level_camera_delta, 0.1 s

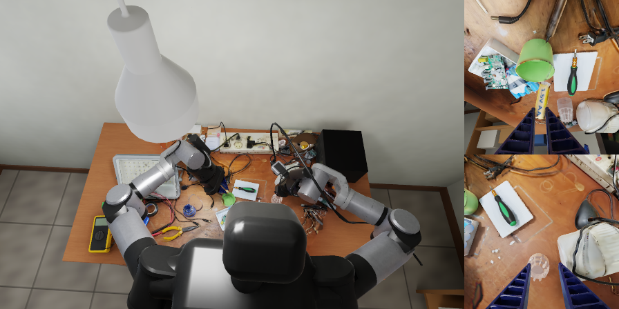R 199 1110 398, -30 89 33, 74 0 67, 35. L -26 1120 379, 42 89 -17, 34 2 94, 14. Camera 1246, 0 90 44, 100 0 0

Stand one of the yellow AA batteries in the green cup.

R500500500500500500501 L504501497490487491494
